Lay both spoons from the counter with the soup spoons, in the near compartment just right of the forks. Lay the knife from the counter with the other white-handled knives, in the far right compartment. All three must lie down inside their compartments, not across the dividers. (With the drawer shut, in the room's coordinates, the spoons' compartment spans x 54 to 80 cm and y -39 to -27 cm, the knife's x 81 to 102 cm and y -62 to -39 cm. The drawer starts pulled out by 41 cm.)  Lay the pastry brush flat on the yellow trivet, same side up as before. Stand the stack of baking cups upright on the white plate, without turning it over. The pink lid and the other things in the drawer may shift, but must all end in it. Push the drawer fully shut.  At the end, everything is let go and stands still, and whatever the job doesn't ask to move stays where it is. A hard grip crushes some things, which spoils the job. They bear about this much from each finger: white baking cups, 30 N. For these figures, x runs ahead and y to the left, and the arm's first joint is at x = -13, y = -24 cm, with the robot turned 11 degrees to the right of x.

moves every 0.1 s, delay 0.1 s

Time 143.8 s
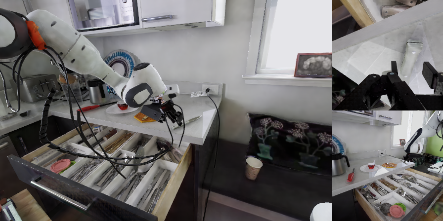C523 R509598437539587529437501578043e399493358

R504513507
R503507506
R503502505503501499500
R503499505503501499460
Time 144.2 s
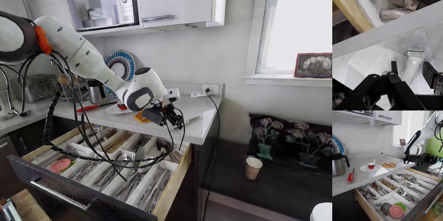C523 R509602438539588529437502578043e401495360

R502499504503501500460
R502499504503501500460
R502501503503501500470
R502501502502500500480
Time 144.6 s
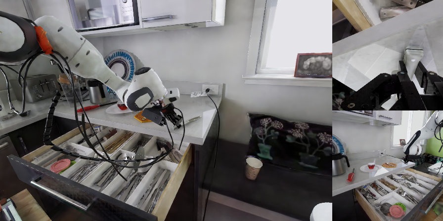C523 R510602438539587529438502578020e401495360

R502501501501500500480
R500497498500499500480
R498494497
R495486495
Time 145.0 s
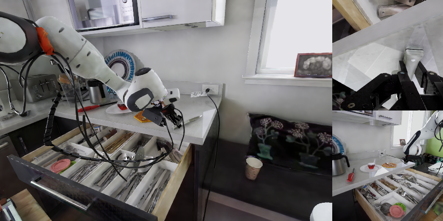C523 R510602439539587531439500579020e401495360

R493478493
R491473491
R490471489
R488477488
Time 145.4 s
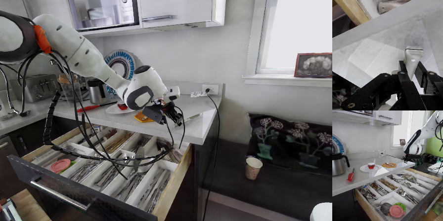C523 R511599439540586532439499579020e401495359

R487484487497498501490
R487491487497498501490
R487495488497498501490
R488497489496498501490
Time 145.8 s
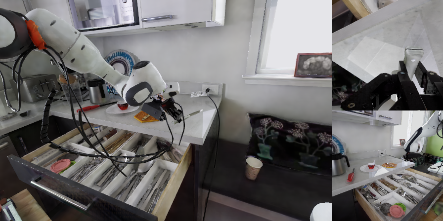C523 R510594439540585533439498579020e399492357

R489496490497498501490
R489495490497498501490
R490495491497499501490
R492495493
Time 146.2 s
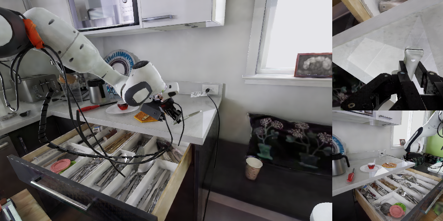C523 R509594438540586532439499579020e399492357

R495497497
R498500499
hold
R502502501
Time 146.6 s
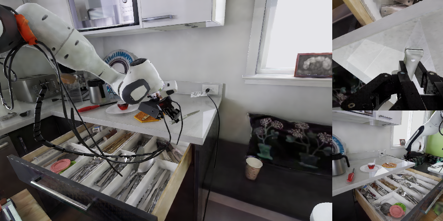C523 R507593436539587531437501578020e397490355

R503502502
R503501502
R503501503
R503501503
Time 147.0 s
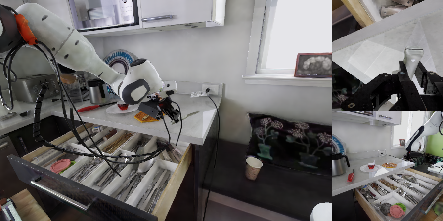C523 R507593435539587530438500578020e397490355

R503501502
R503501502
R503501502
R503501499500496499490
R502501496500493499490
R500500487500485499490
R497500479501478500490
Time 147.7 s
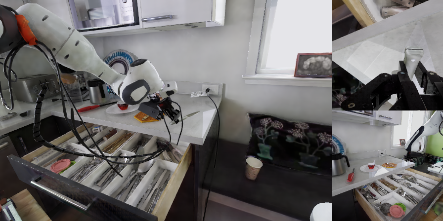C523 R507594435538587531436501576020e397490354

R493499468502469500490
R487496460502463501490
R482493455502458501490
R478491455502455500490
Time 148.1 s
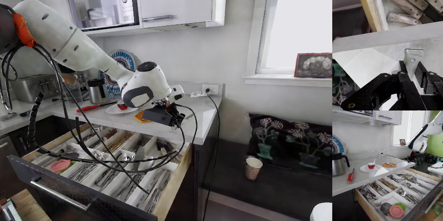C523 R508596427527588539417501556020e402489348

R477490456503454499490
R477490458503455499490
R478491461504455499490
R480491464504456499490
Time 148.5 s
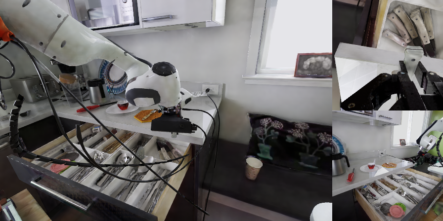C523 R504596411506589546401499515020e403487339

R483491467505456499490
R486492466505456499490
R489499467504458498490
R492506469504461498490
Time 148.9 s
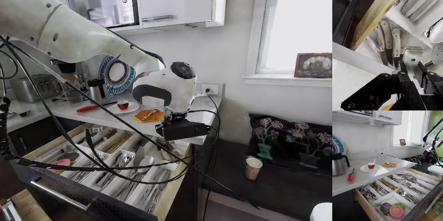C523 R498595399485588545404498472020e405487334

R493521477504468498490
R493533484504475498490
R494545494505484497490
R494551501505490496490
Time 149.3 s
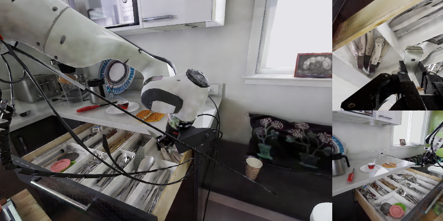C523 R495602390473588540416499445020e410490333

R498548513506497494490
R500543523506502493490
R505529539508508492490
R509518549508512491490
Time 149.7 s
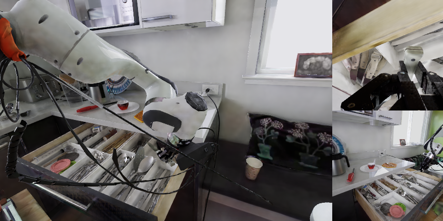C523 R495617392475588540418502443020e415494335

R513509555508515491490
R514504556507516491490
R513505552506516492490
R511508546506516493490
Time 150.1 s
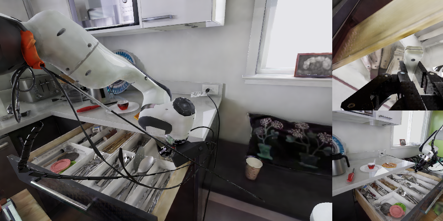C523 R499622407488587548412513454020e417496339

R508513535505513494490
R506518525504511496490
R504522514503508497490
R504525508503506498490
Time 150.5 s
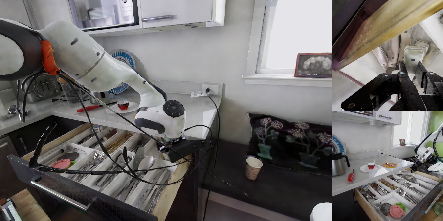C523 R501626417498586551408519465020e419499343

R504523505503504499490
R504521505503502498490
R505514506503501498490
R506509507504501498490
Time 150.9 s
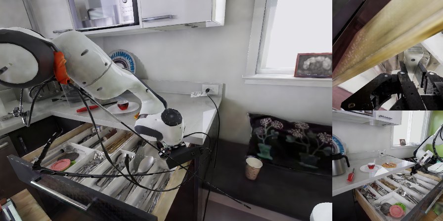C523 R500634417499586550407518468020e422503345

R506502507504501498490
R506498506504501497490
R505496505503500497514
R504495505503500497510
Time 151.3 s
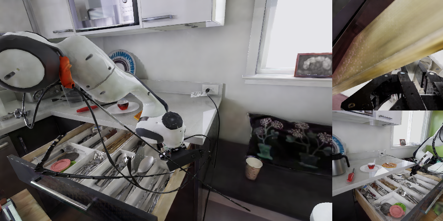C523 R501637418499586550407518468020e423505345

R504496504503500498510
R503496504503500498500
R502497503503501498500
R501499501
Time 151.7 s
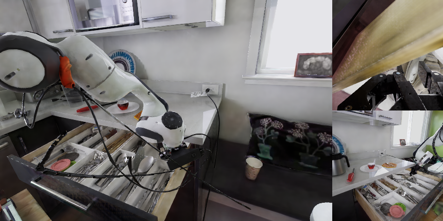C523 R501636419500586552407520468030e423505345

hold
R499501498
R498501498
R498501499
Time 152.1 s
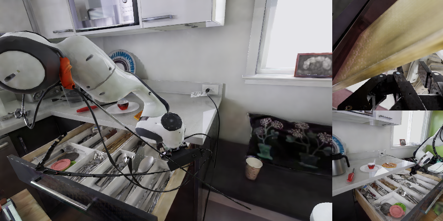C523 R502636419502585553407521469030e424505344

R498500500
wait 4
R499495498
R498491497
R497481494
R495471490
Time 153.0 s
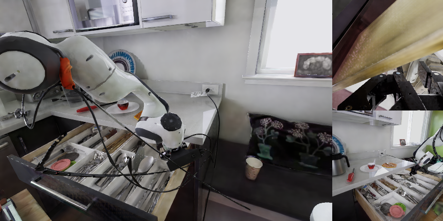C523 R502636419502585553407521469030e423504344

R489458478499503503500
R483449466499506506500
R475445448498511510494
R469445434497515513494
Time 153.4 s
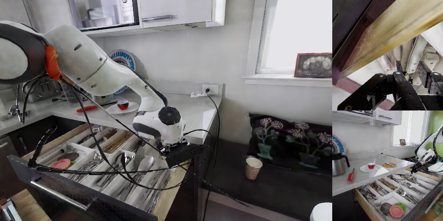C523 R502628416503584553407521471030e420500342

R464452424496518515492
R460459421495519516500
R457468416495520517492
R455475414495520517495
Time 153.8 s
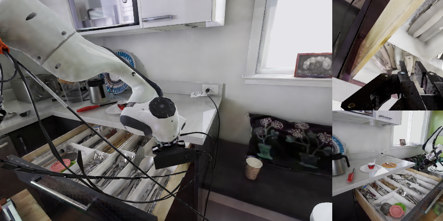C523 R496614394502586551401509490019e406487334

R454480411495521517492
R455483411495521517495
R456484414495521517488
R458484418496520517491
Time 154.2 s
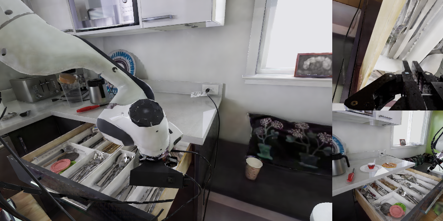C523 R487610368500588548401494511009e394481327

R459484420496520516494
R459485419496519515500
R460489422497516513500
R460493426497513511500
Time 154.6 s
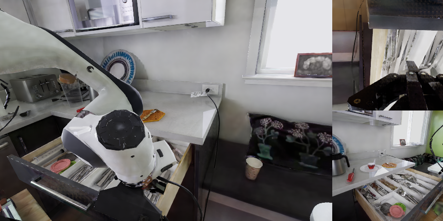C523 R478608343497589546407481531001e385478322

R466504441498508508498
R471514455498505506498
R479530473499502504498
R486544485499499503498
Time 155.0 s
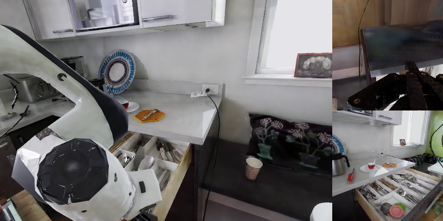C523 R470609326496589545412476540001e381477318

R496555495
R503561503
R508555509
R511547512
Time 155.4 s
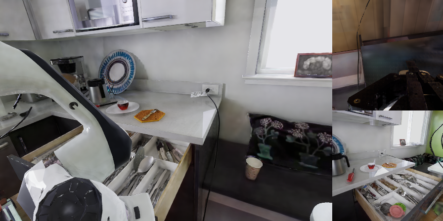C523 R466624323495589545412474540001e391479318

R513533511
R515522508
R514512504
R512505501
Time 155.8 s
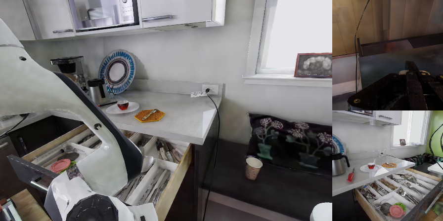C523 R466634326493589544412473540001e400483319

R510502500
R509500500
R508500500
R508500500
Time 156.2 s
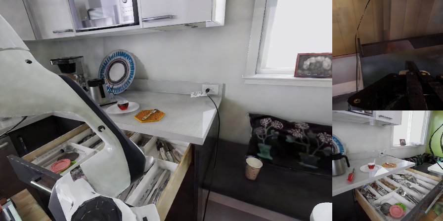C523 R467636327493589544412474540001e402484319

R506501501
R504501501
R502501500
hold
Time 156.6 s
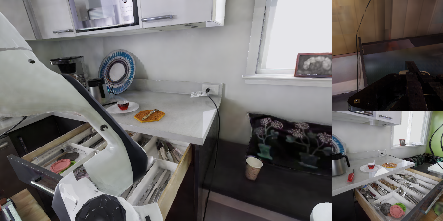C523 R469636327494589544412474539001e403484319

hold
hold
hold
hold
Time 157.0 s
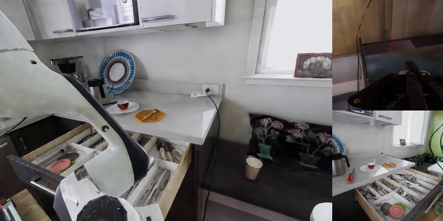C523 R469636327494590544412474540001e403485319

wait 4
R499499501
R500499502
R501499505
R502499507
R505499512
R507499515
R511499523501502500498
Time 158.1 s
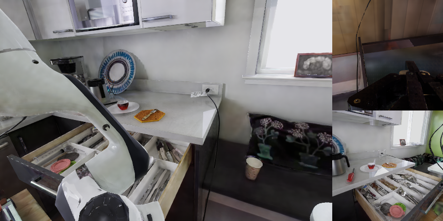C523 R470636328493589544412474539001e404485320

R514500529
R521500544502502499498
R529500559503502498498
R536500573504502498498
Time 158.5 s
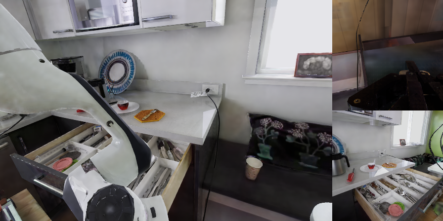C523 R472636334495589545412474540001e404485322

R540500582505502498498
R542500586506501498498
R543500587506502498498
R542500586506502499498
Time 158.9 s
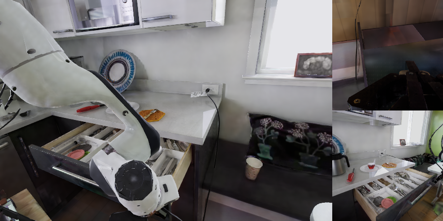C523 R481636353497588548412475540001e408488327

R542501583506502499498
R542502581505502498498
R542503579505503498498
R541503577505503498498
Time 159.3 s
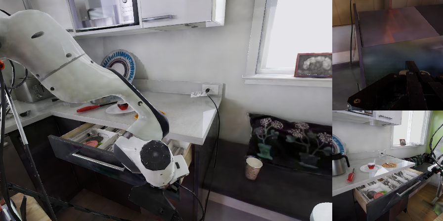C523 R490635376499585552411475539001e414492333

R541503575505503498498
R540503573505503498498
R539503571505503498498
R537503567505503499498
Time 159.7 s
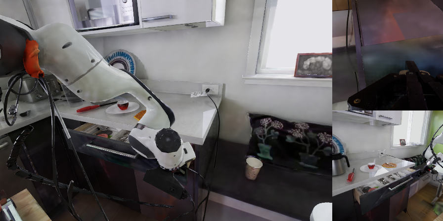C523 R499635396501583555411475539001e419498339

R535503563505503499498
R531503553505503499498
R527503545504503499498
R523503536503503499498
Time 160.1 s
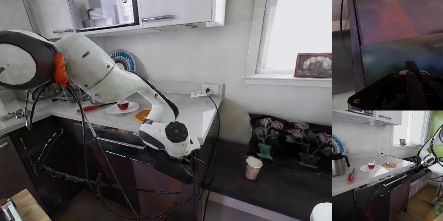C523 R507635412502581559411474538001e424505344

R520503530502503499498
R518503524502503499498
R516503521502503499498
R514503517
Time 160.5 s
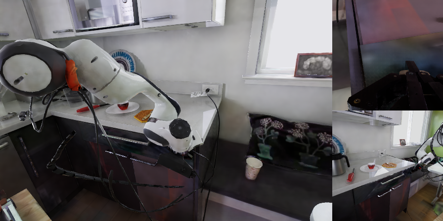C523 R510635420503580560411474538001e426508347

R512503514
R510503511
R509502508
R508502507
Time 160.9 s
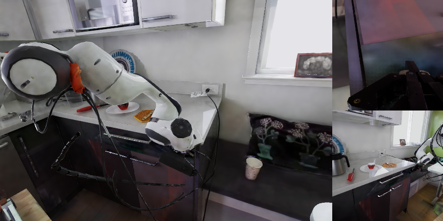C523 R512635422503579561411474538001e427510348

R507502506
R507502506
R507502506
R506501505
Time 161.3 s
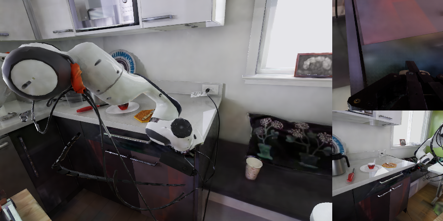C523 R512636423504579561412474539001e427511348

R505501504
R503500502
R503500503
R502499503
